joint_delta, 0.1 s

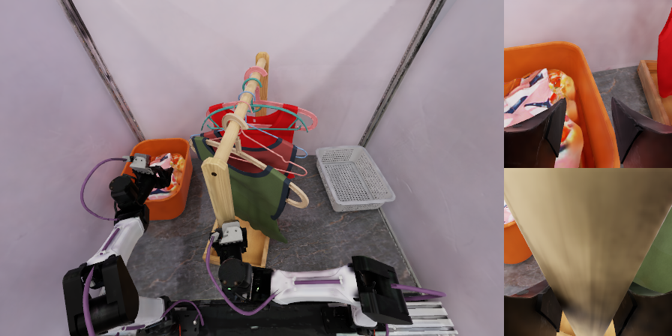R joints 81 101 68 36 74 -3, 220 96 262, 99 15 0, 15 -99 -1, 45. L joints 17 83 52 32 29 -1, 458 359 266, 98 -20 0, -20 -98 1, 51. Camera -64 17 848, 66 0 -75, -2 -100 -2

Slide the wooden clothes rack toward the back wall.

R551506515475456503497 L500500500500500500501
